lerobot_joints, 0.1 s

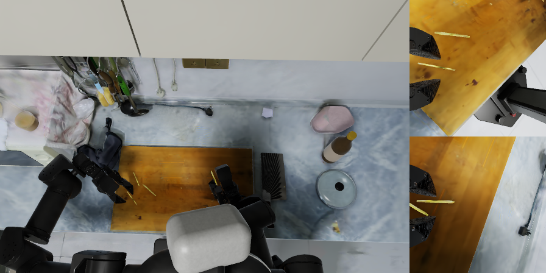R joints 7 0 27 -137 2 89 -3, 371 -38 64, 56 22 -80, 38 -93 1, 33. L joints -9 62 -22 -89 -4 -32 -88, 293 319 62, -28 -41 -87, -78 63 -4, 33. Camera 62 -10 1304, 37 2 -93, 3 -100 -1
{"right_j1.pos": 6.8, "right_j2.pos": -0.1, "right_j3.pos": 26.8, "right_j4.pos": -137.4, "right_j5.pos": 2.5, "right_j6.pos": 88.9, "right_j7.pos": -3.1, "right_grip.pos": 35, "left_j1.pos": -9.2, "left_j2.pos": 62.3, "left_j3.pos": -21.6, "left_j4.pos": -89.2, "left_j5.pos": -3.9, "left_j6.pos": -32.4, "left_j7.pos": -87.7, "left_grip.pos": 35}

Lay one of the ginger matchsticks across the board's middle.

{"right_j1.pos": 6.5, "right_j2.pos": -0.1, "right_j3.pos": 26.7, "right_j4.pos": -136.6, "right_j5.pos": 0.4, "right_j6.pos": 88.4, "right_j7.pos": -5.1, "right_grip.pos": 35, "left_j1.pos": -12.0, "left_j2.pos": 61.0, "left_j3.pos": -23.7, "left_j4.pos": -87.6, "left_j5.pos": -4.5, "left_j6.pos": -34.0, "left_j7.pos": -89.9, "left_grip.pos": 34}
